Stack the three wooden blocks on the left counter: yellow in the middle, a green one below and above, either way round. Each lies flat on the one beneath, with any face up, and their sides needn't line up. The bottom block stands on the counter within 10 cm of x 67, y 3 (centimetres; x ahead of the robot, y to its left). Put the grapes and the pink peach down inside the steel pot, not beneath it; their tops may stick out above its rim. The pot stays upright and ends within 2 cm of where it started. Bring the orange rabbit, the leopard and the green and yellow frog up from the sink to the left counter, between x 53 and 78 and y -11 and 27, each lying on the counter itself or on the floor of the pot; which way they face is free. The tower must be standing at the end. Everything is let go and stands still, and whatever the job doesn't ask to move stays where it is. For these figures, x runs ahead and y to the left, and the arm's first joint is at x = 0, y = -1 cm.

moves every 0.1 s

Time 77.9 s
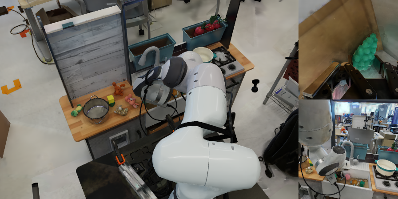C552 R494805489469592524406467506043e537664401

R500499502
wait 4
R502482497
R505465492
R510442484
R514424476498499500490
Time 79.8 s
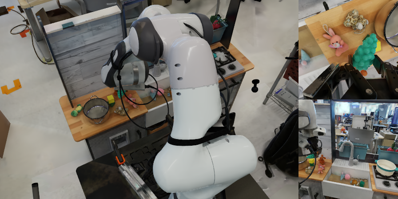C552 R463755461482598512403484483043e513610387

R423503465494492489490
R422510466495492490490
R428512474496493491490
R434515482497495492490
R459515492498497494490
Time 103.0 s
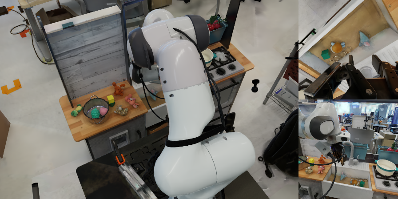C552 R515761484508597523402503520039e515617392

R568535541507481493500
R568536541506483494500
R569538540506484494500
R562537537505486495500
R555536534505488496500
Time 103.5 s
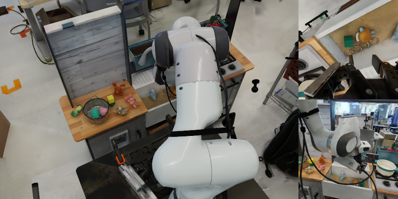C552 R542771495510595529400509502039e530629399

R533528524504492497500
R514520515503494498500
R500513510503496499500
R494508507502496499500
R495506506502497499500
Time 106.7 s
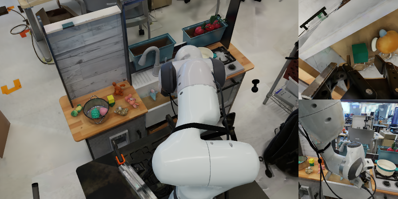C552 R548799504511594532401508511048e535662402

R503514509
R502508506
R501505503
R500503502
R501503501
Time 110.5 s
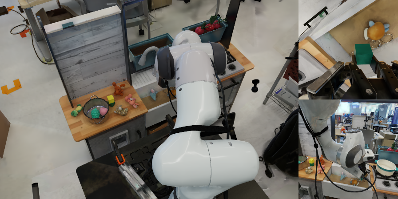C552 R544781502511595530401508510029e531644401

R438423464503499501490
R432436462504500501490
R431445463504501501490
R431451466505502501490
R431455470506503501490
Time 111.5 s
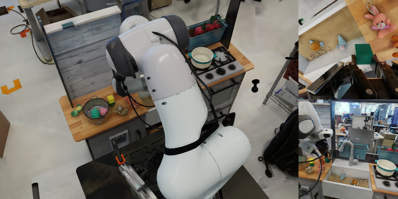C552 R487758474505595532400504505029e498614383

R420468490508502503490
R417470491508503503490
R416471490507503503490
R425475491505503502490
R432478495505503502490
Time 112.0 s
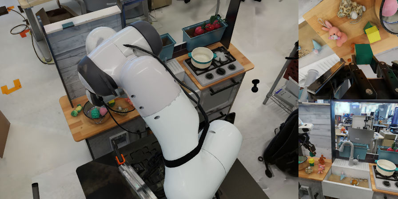C552 R458753464502594535400501503029e483612370

R458482503505503501490
R480486509505503501490
R494490514504503501490
R499491516504503501490
R497490516504503501490
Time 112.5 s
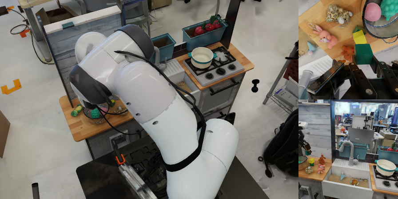C552 R452751461503593536400502504029e479612365

R494489515504503502490
R493489514504503502490
R492489514504503502490
R492490513504502502490
R493492509503501501490
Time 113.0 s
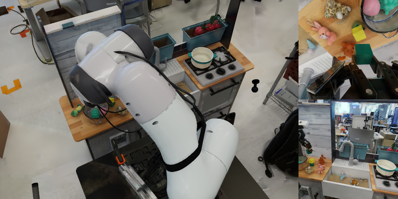C552 R451749464503593538400500506029e479612365

R495496505
R498499502
hold
R501502501
R501502501
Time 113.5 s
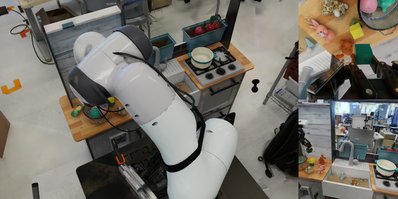C552 R450749465503592539400500507029e478613365

hold
hold
hold
hold
hold
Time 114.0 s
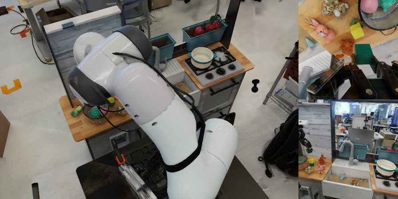C552 R450749465503592539400500506029e478614365

R497513504
R494526508
R494537507
R495544506500500502490
R495540505
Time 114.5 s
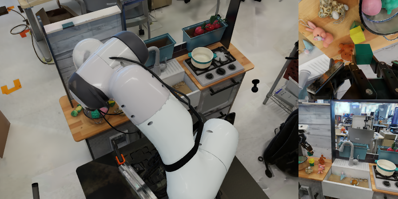C552 R449757466504592539400501506029e476619367

R495533505
R499521502
R502512497
R501505496
R500501496
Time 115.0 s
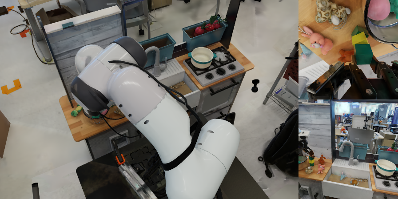C552 R450765467503592540400501506029e475626370

R499500496
R499500496
R499500495
R499500495
R500499496
R501498497
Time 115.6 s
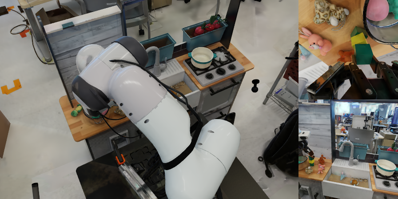C552 R450765466502592540400499506029e476626371

R501498496
R501498496
R501498496
R501498497
R501498499
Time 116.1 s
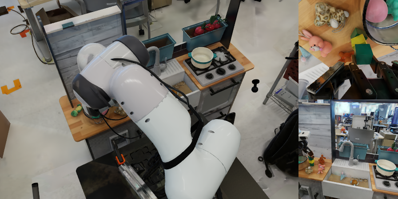C552 R450765465501592539400499507029e476625371

hold
hold
hold
hold
hold
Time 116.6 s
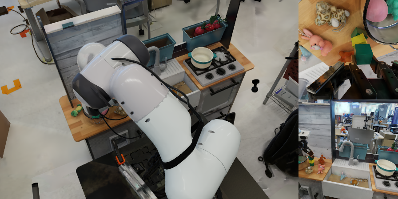C552 R450764466501592539400499506029e476624371

hold
R500501500500500500516
R500501500500500500516
R500501500500500500516
R500501500500500500510
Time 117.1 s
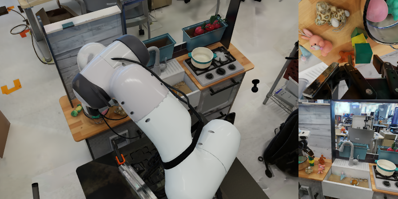C552 R450764466501592539400499506043e476624371

hold
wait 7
R503487497
R507474495
R509450490
R510429486
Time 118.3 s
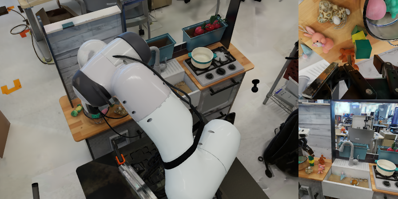C552 R451759465501592540400498506045e478620369

R512424480500500499515
R513428474499500499515
R508449478497500498513
R503468487497501498500
R502484494498500498500
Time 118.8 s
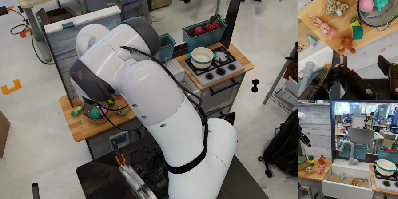C552 R451738461499592540400497506060e482604361

R503494499
R505499499499500497500
R505499500499500497500
R504498501
R503498501
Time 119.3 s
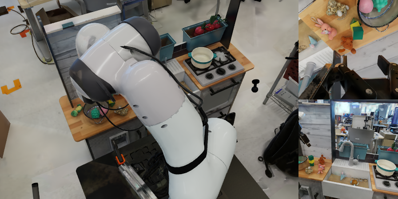C552 R452738461500592539400497506060e482603360

R502497501
R501498501
R499498501
R499499501
R498499501
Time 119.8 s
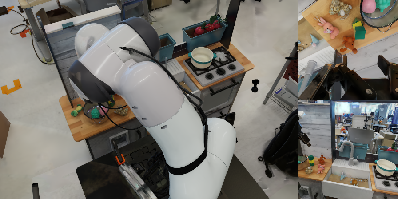C552 R453737461502592539400500505060e482603359

R498499501
hold
hold
hold
hold
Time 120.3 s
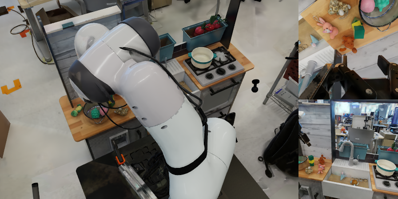C552 R452737461502592539400499506060e482603359

hold
hold
hold
hold
hold
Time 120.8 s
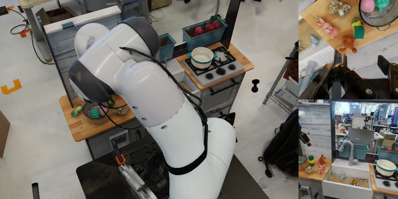C552 R452737461502592539400499506060e482603359

hold
hold
hold
hold
hold
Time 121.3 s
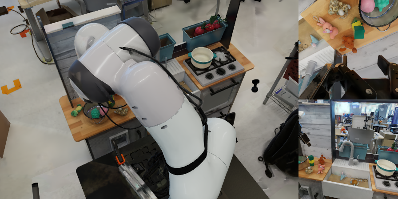C552 R452737461502592539400499506060e482603359

hold
hold
hold
hold
hold
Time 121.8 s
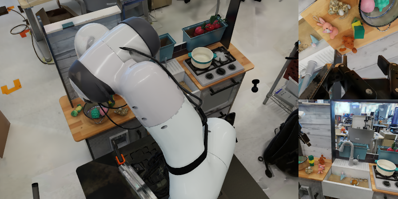C552 R452737461502592539400499506060e482603359

done
